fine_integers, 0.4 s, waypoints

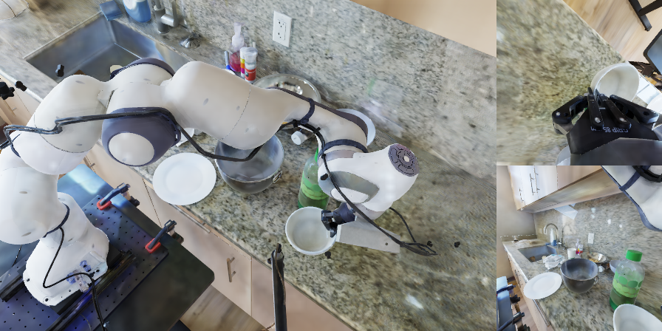R 426 -512 255, -8 19 -98, -53 82 20, 8. Camera -66 -632 1181, 45 37 -81, 63 -78 -1
42637,-51165,25538,8677,-29729,-3164,772

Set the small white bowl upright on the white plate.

42070,-51108,26985,8832,-29378,-3092,0
